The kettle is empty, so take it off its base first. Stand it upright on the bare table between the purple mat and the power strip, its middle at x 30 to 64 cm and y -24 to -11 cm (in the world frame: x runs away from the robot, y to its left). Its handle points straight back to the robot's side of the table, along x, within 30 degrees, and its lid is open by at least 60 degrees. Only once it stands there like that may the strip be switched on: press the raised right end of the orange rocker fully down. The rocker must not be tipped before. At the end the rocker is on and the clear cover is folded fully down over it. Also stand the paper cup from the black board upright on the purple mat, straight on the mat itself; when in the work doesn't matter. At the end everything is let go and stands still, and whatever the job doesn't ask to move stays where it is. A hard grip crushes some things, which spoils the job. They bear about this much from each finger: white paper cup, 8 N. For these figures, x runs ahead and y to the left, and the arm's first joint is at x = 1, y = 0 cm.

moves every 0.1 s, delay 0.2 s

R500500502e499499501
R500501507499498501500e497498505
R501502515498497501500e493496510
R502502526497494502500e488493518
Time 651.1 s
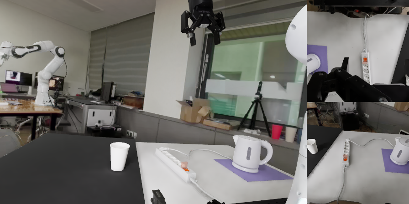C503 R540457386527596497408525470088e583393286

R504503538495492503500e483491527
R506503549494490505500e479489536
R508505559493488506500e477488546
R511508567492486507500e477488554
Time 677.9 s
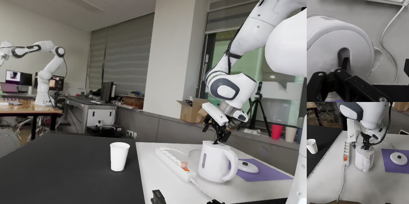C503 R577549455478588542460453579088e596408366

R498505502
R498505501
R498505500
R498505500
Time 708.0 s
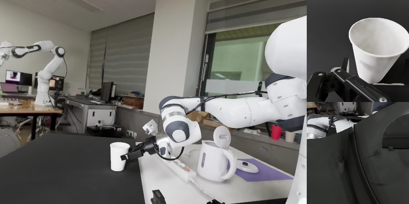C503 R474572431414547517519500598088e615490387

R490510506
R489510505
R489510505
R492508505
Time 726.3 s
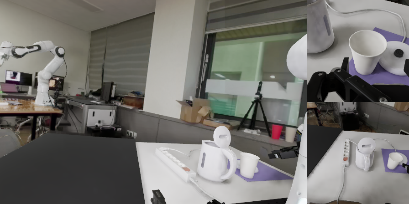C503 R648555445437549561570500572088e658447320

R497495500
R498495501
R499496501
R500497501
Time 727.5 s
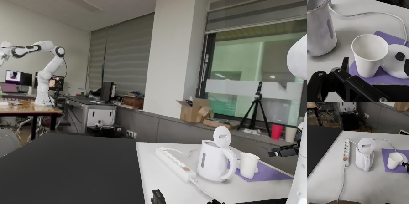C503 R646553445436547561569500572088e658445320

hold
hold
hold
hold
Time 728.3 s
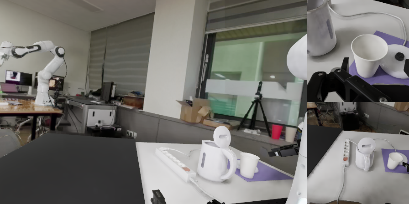C503 R647553445436547561569500572088e658445320

done
